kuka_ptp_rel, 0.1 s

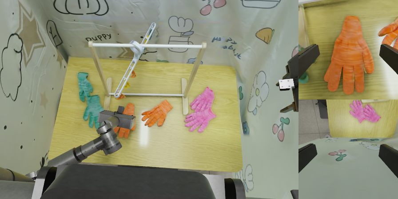R joints 63 106 -93 -105 24 -50 80, 334 -406 529, -2 5 -100, 100 -1 -2, 80. L joints -82 -91 152 -102 28 81 -52, 376 132 88, 45 -9 -89, -16 -99 2, 80. Camera 64 -18 1148, 36 2 -93, 6 -100 0

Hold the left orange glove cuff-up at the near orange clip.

L: PTP_REL {A1 0.67, A2 -0.69, A3 -1.37, A4 0.42, A5 0.52, A6 -1.28, A7 2.73}
